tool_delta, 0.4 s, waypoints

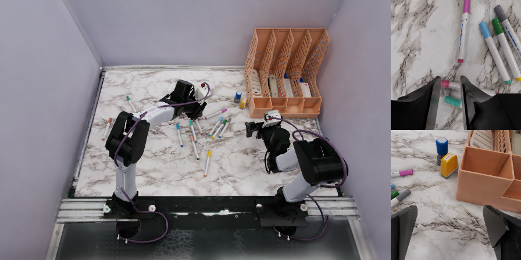R 282 872 526, -20 13 97, 98 -6 21, 89. L 18 885 587, 63 65 42, 55 1 -84, 26. Camera 959, 0 88 48, 100 0 0

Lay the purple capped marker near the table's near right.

L520515522489499507497
